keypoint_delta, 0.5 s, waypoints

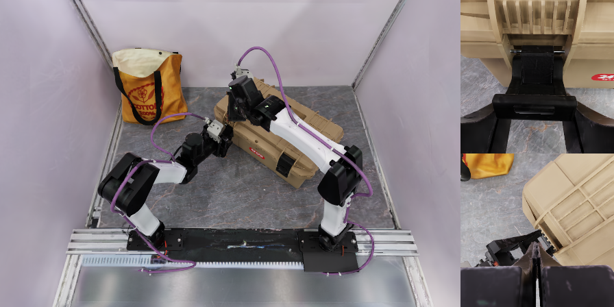R -21 702 554, -37 61 70, 93 29 24, 0. L -45 840 536, 62 22 76, 77 1 -63, 50. Camera 954, -2 87 49, 100 3 0

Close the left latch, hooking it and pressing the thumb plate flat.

R500500500500500500500500500 L487453483498498501509499494
